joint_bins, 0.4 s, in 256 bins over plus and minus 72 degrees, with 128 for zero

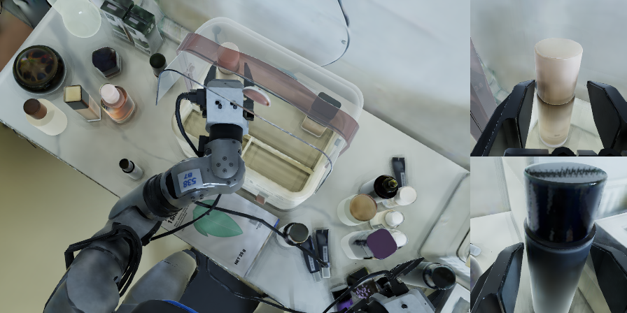R joints 1 -23 3 -14 28 4 -32, 305 -272 87, 91 -39 -17, -39 -92 1, 51. L joints -47 21 -14 -16 -44 43 77, 392 174 201, 85 49 -16, 50 -87 1, 43. Camera 164 17 863, 17 11 -98, 54 -84 0

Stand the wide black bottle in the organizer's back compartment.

128 128 128 128 127 128 128 90 148 131 127 102 128 132 127 131
